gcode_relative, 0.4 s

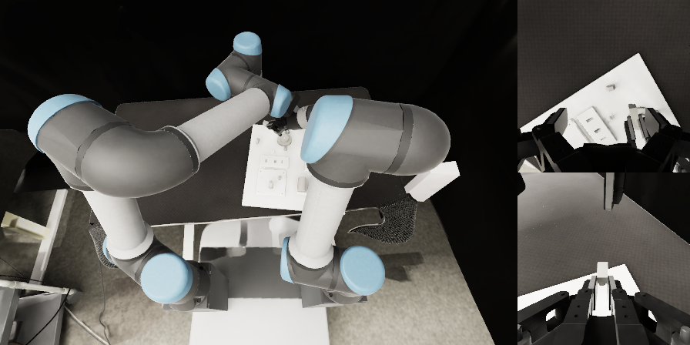R 558 -55 121, 36 67 -65, 88 -47 0, 11. L 554 20 191, 0 0 -100, 76 -65 0, 85. Camera -96 3 949, 47 0 -88, -4 -100 -2

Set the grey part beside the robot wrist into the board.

T1 G91 G1 X0.0 Y0.0 Z0.0 A0.0 B0.0 C0.0 S0.0
T2 G91 G1 X13.8 Y-26.6 Z-23.9 A-0.5 B0.0 C9.0 S84.9
